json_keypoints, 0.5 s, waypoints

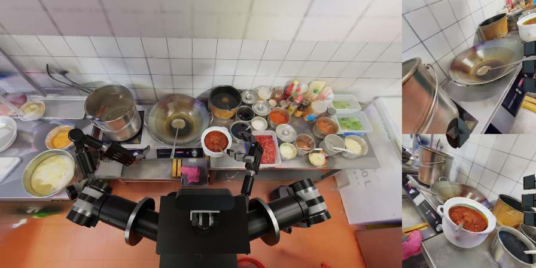R 362 -187 294, 35 82 -46, -67 56 48, 114, tips -112 -40 144, -161 -174 131, -136 -195 131, -109 -214 123. L 417 445 187, 92 0 -38, 0 -100 -1, 114, tips -112 41 144, -161 174 130, -136 197 130, -109 216 122. Camera -123 23 1367, 47 -2 -88, 0 -100 2
{"right": {"points": [319.8, -284.9, 348.6, 407.3, -224.4, 261.7, 317.0, -149.4, 326.2], "thumb": [-112.0, -40.3, 144.1], "index": [-161.5, -173.6, 130.8], "middle": [-135.7, -195.1, 131.2], "ring": [-109.3, -214.2, 122.9]}, "left": {"points": [305.7, 445.3, 232.3, 416.5, 378.5, 185.8, 416.9, 512.5, 187.4], "thumb": [-111.6, 41.4, 144.2], "index": [-160.7, 174.2, 130.0], "middle": [-135.9, 196.7, 129.6], "ring": [-109.3, 215.7, 121.6]}}

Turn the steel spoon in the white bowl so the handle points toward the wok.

{"right": {"points": [331.4, -270.7, 303.3, 405.8, -196.5, 214.6, 311.5, -135.6, 287.7], "thumb": [-111.8, -40.3, 144.2], "index": [-161.0, -173.1, 131.0], "middle": [-135.8, -195.2, 131.1], "ring": [-109.2, -214.0, 123.0]}, "left": {"points": [305.7, 445.3, 232.3, 416.5, 378.6, 185.8, 416.8, 512.6, 187.3], "index": [-160.6, 174.0, 130.1], "middle": [-135.4, 196.1, 129.8], "ring": [-108.9, 215.1, 121.9]}}
